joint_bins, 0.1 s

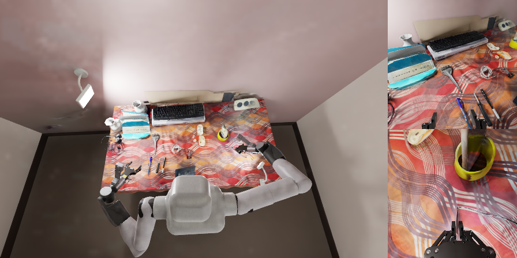R joints -66 105 22 -90 68 9 33, 375 -353 43, 24 44 -87, 74 -66 -13, 6. L joints 45 17 -58 -120 -13 25 -70, 260 415 164, 73 -34 -59, -42 -91 -1, 70. Camera 55 -7 1300, 38 -1 -93, -4 -100 -1

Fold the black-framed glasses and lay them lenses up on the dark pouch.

146 112 128 119 116 141 135 0 126 136 134 126 126 131 123 255
